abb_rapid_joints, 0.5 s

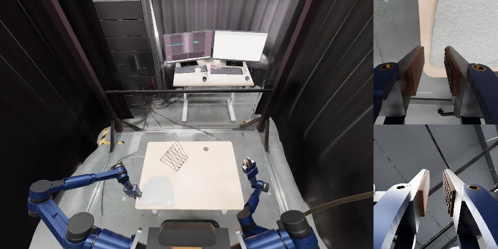R joints 131 -123 -66 -63 -130 -122, 393 -335 448, 3 36 93, -52 80 -29, 16. L joints 25 24 -108 97 -56 125, 323 376 61, 1 0 -100, -1 -100 0, 23. Camera -90 -15 1304, 67 2 -75, 1 -100 -2
T_ROB_R: MoveAbsJ [130.9,-123.4,-65.9,-62.9,-130.1,-122.1], vmax, fine, tool0;
T_ROB_R: g_MoveTo 16.1;
T_ROB_L: MoveAbsJ [25.3,23.7,-108.3,97.5,-56.3,125.4], vmax, fine, tool0;
T_ROB_L: g_MoveTo 23.0;

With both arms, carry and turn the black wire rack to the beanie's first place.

T_ROB_R: g_MoveTo 15.7;
T_ROB_L: MoveAbsJ [24.4,25.3,-107.4,99.5,-56.9,125.5], vmax, fine, tool0;
T_ROB_L: g_MoveTo 24.1;
